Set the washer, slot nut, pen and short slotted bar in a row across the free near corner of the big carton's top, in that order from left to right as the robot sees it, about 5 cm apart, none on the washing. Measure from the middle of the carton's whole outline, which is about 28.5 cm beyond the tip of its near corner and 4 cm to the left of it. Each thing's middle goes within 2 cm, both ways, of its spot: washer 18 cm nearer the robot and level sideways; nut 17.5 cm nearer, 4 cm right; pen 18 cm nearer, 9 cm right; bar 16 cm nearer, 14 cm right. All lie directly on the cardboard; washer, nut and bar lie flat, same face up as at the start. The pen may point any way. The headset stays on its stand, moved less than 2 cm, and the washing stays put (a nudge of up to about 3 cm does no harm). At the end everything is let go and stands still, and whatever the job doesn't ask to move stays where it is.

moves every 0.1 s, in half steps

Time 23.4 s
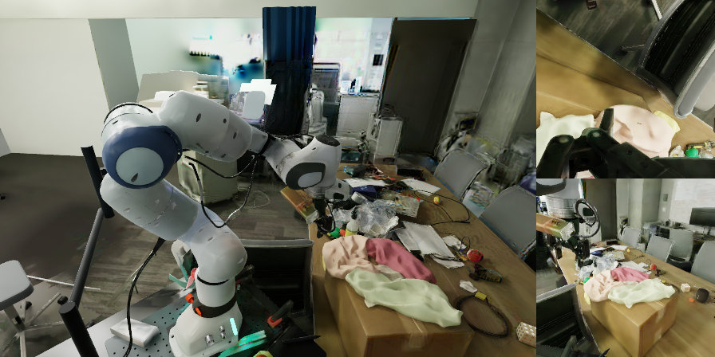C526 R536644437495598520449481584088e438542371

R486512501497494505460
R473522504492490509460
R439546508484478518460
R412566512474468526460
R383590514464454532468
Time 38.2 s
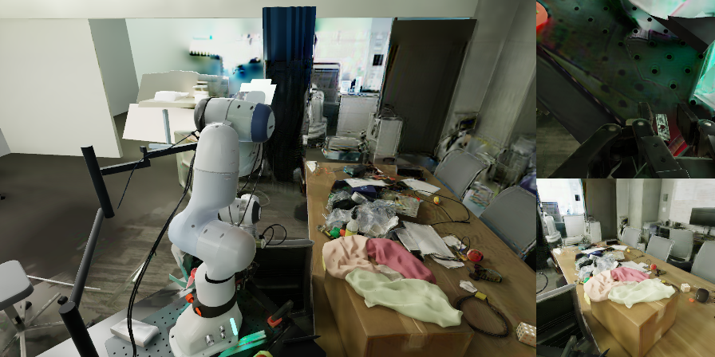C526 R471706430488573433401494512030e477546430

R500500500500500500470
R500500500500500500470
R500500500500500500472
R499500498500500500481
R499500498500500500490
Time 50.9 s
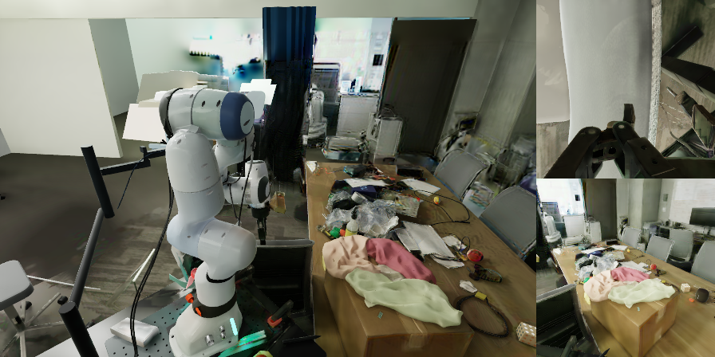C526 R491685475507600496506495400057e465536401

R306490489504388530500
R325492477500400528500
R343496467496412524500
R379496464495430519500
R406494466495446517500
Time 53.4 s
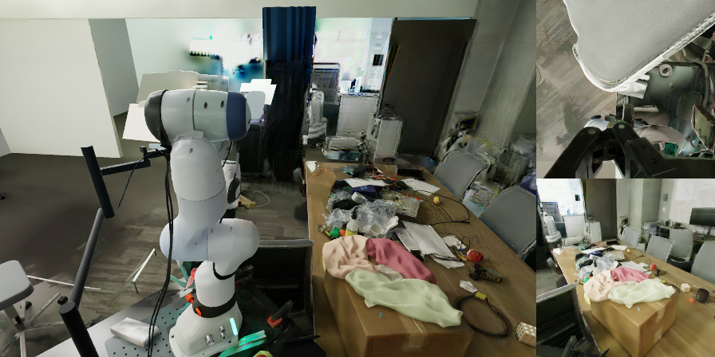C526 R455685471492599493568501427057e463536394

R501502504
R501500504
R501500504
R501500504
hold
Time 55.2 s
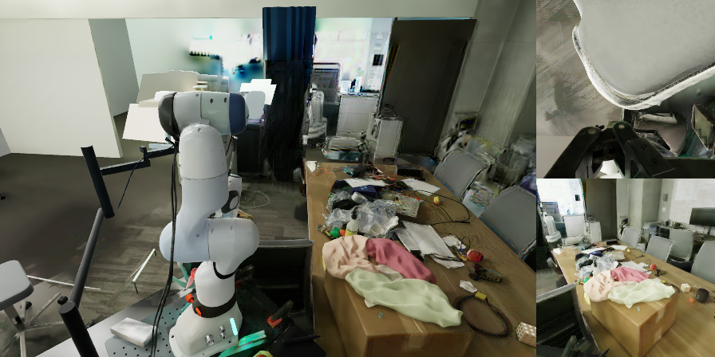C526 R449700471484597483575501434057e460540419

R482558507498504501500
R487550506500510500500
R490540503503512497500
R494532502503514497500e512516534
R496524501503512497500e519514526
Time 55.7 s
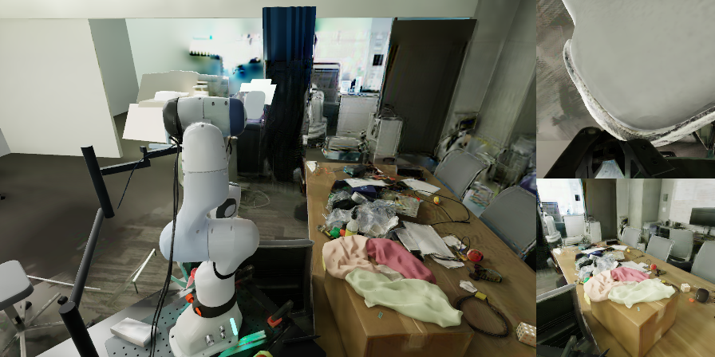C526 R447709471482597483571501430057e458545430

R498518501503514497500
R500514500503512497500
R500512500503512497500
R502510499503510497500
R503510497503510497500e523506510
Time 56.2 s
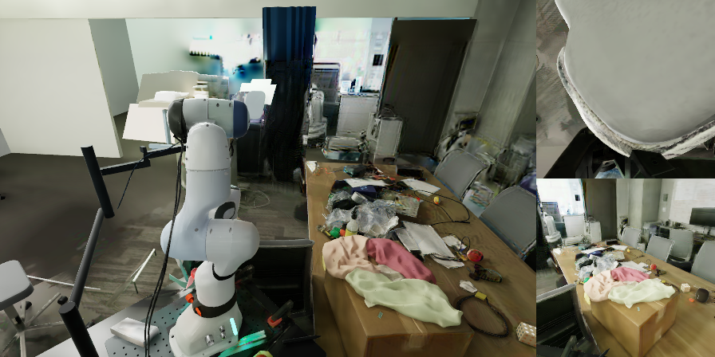C526 R446712472482597485566501425057e460546433

R504508499502508499500e528504509
R506508498
R507508497
R507508497
R507508497
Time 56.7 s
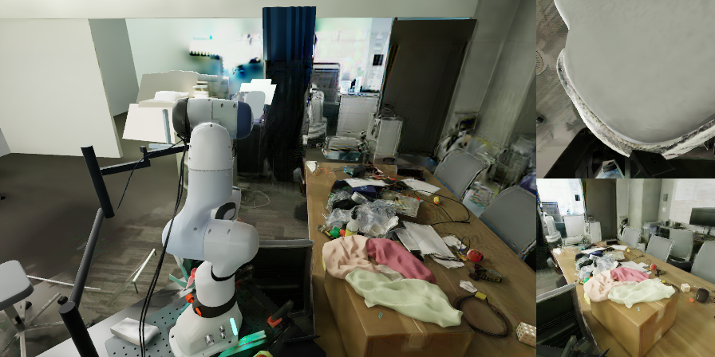C526 R445712472480597486564502423057e462546433

R509508495
R509508495
R509508495
R509508495
R509508495
R509504495502500496460
R509500495502500496460
R509500495502500496460
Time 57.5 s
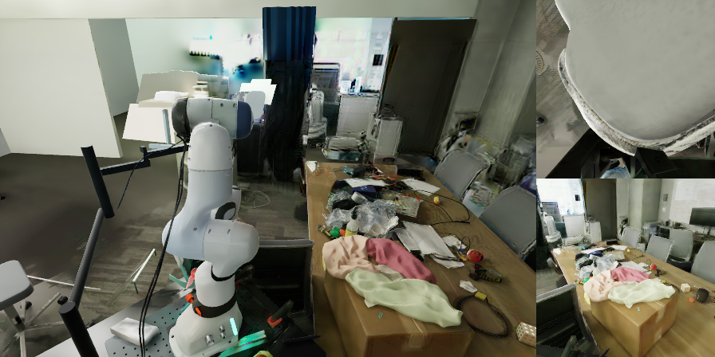C526 R445711472480597487564502423044e462546432

R508498494500500497460e509496495
R500500500500500500500
hold
hold
R500500500500498500514
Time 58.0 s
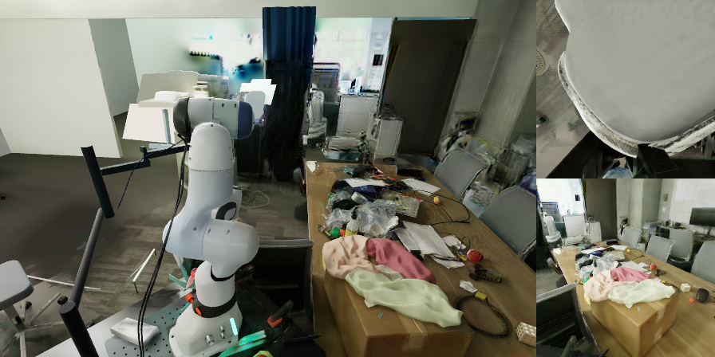C526 R446711472480597487564503423041e463546432

R500498500502498499460
R500498500502500499460
R498496501502500499460
R500500500500500500460
R500500500500500500460
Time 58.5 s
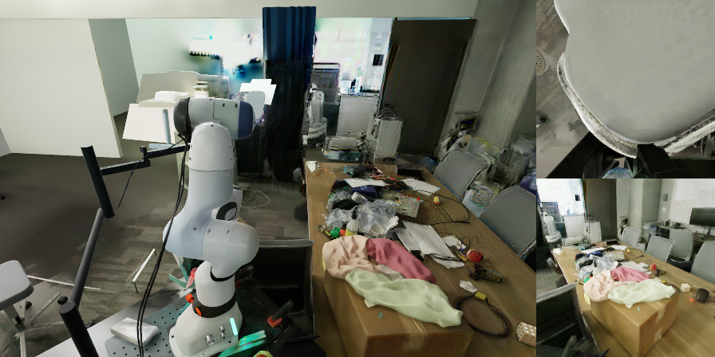C526 R446711472480597487563503423041e463546432

R500500500500500500460
hold
R500496500500496500490
R499494498500492500490
R499488498500486500490
R500484497500482500490
R502478499500478500490
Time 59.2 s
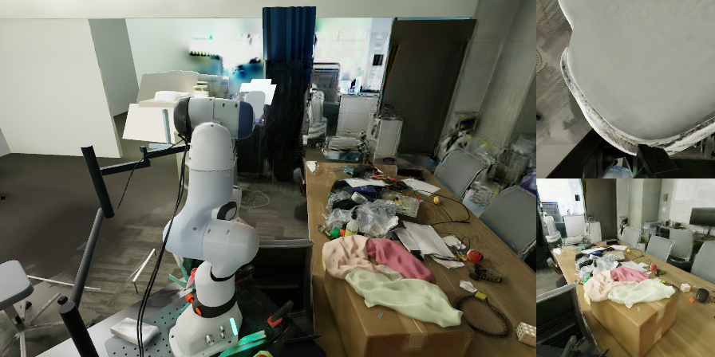C526 R446711472481597486567503426041e464546432

R503472497500476500490e508484468
R504470499498478501490e509482467
R506468495498482501490
R509468492498486501490
R508466491497486500490
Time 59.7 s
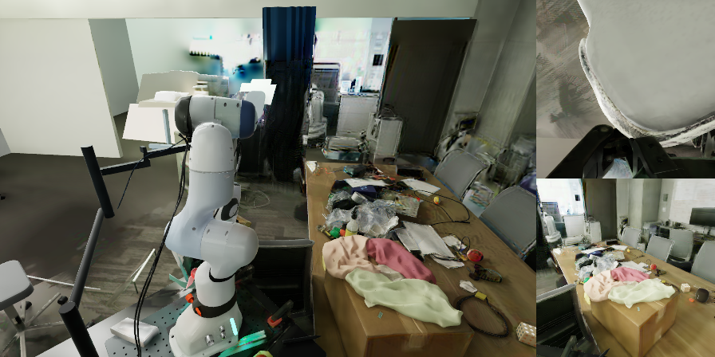C526 R446708473482597484575503434041e465545430

R507470489497488500490
R504476489498490501490
R504480489498492501490
R504484489498494501490
R503486487
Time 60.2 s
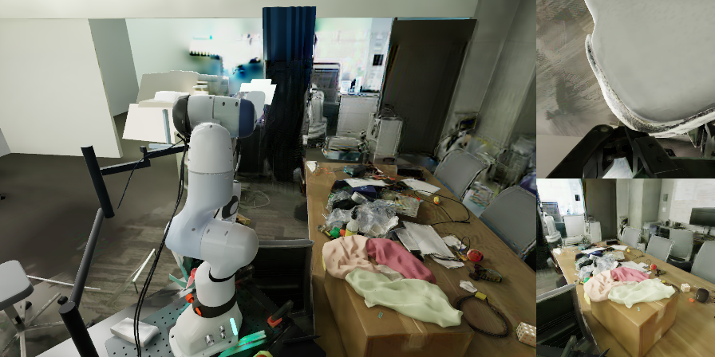C526 R447707473482597484577503436041e465544428

R503486487
R504488489
R504490492
R502494493
R501498494
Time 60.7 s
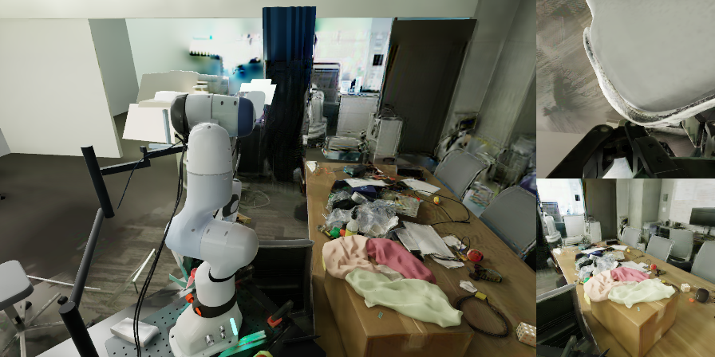C526 R447705472482597483578503438041e464543425

R499502496
R499502498
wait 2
R500502503
R500502503
R500502503
R500502503
R500502503
R500502503
R500502503
R500502503
R500502503
R500502503
R500502503
R500502503
R512490498502510499490
R526480494502518499490
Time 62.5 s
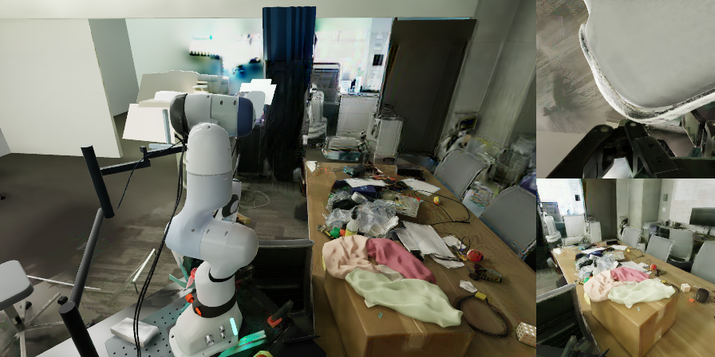C526 R447705471482597483577503436041e464542424

R551464484503532497490
R573450472502540496490
R606444450502548496490
R630442431500552497490
R656446416500558497490
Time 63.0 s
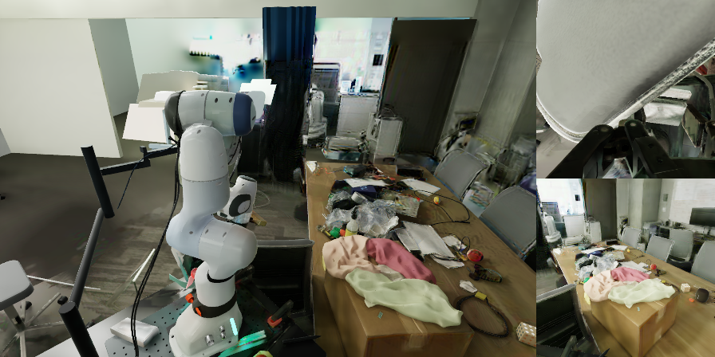C526 R464699468480597490556503418041e465539414

R666450407499560498490
R673454402500564500490
R673458402500566500490
R671462403500568500490
R668466406498570501490
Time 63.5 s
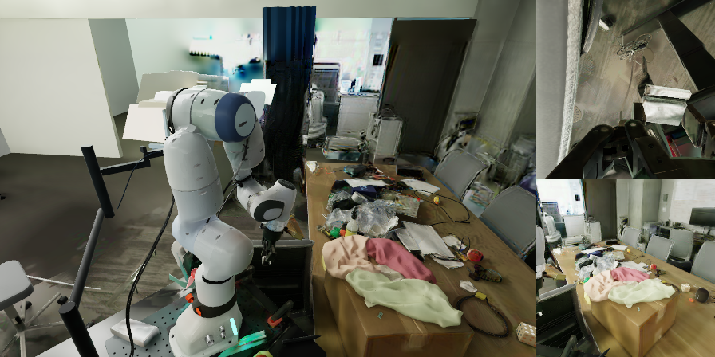C526 R499693452478598500516504401041e467536401

R666470407497574503490
R667472411498580504490
R671474416498584504490
R674480416497586505490
R676488415495590507490
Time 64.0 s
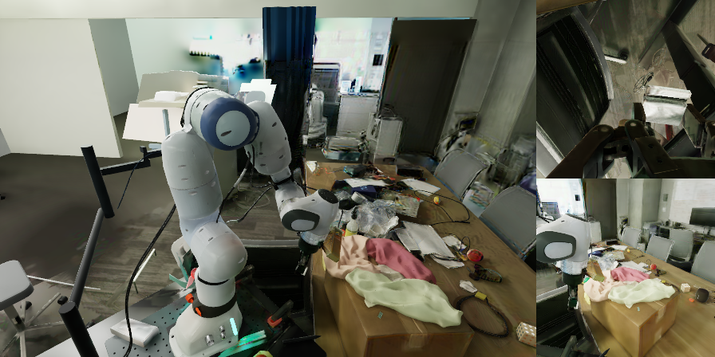C526 R528688437482598512469506405041e471536396

R677496417496594508490
R677502417496598508490
R678508418498602510490
R679512420500606510490
R682514420500610510490
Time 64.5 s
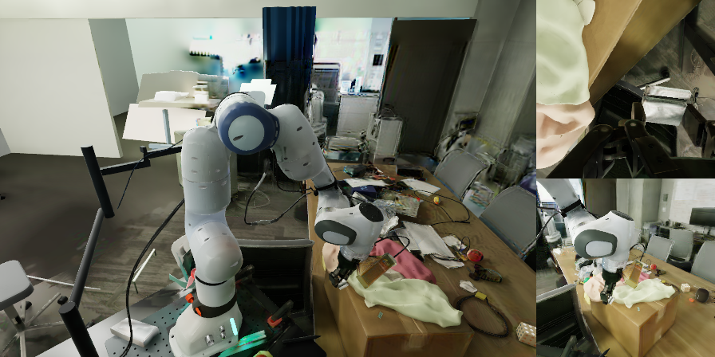C526 R564686418494597522415506447041e486540398

R684518419500614510490
R682522417502618509490
R681526418502620509490e613564545
R680530417503622507490e612572546
R673540422501618507490
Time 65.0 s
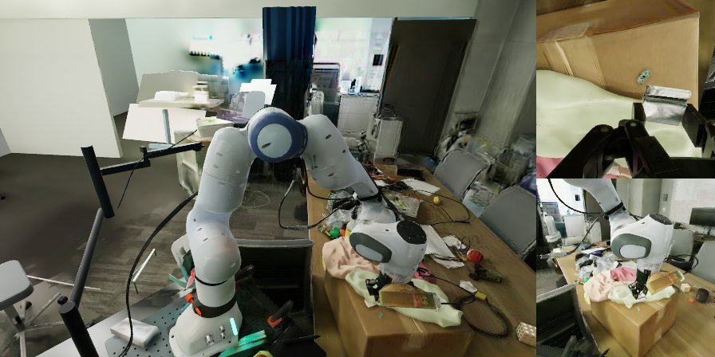C526 R596687401509597524402504520041e503548403

R668550431499614506490
R638574458498588504490
R611596482497562503490
R575602501497536503490
R553598509496520501490
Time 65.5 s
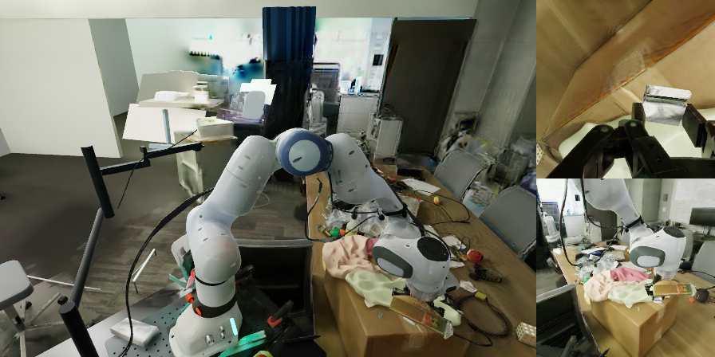C526 R615699394517597519421502562041e518561409

R537574511496510501490
R529552507497506500490
R525534506
R522524505
R517518505
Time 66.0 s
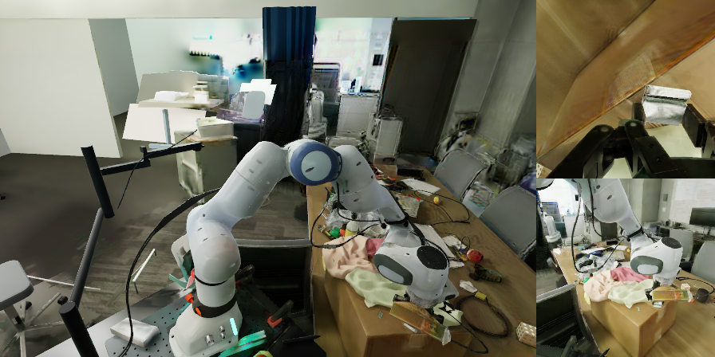C526 R618707396517597517423502563041e524568411

R514518504
R511514504
R510512502
R510510502
R510508502
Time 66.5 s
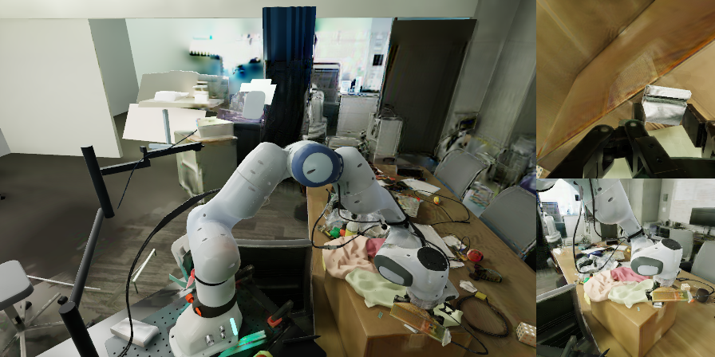C526 R619708396517597517423502564041e525569411

R508508504
R507508502
R504506502
R503504500
hold
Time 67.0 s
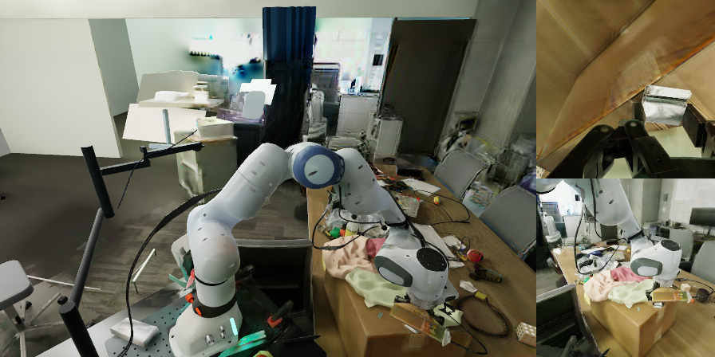C526 R620710396518597517423503564041e525570411

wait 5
R497500500
R497504500
R497506500
R497508500
R497510500
R499510498
R500510500
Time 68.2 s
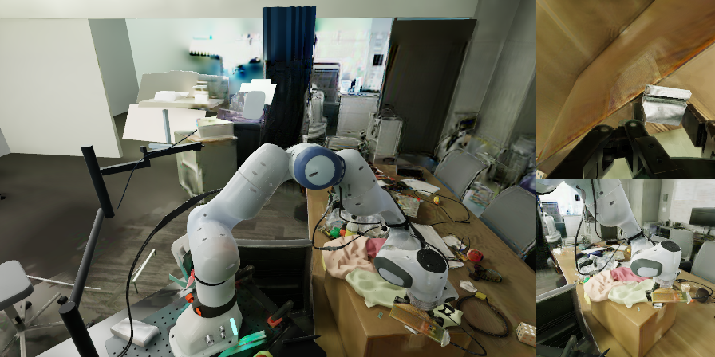C526 R620711396517597517424502565041e526571411

R502510499
R502510499
R502510499
R502510499
R502510499
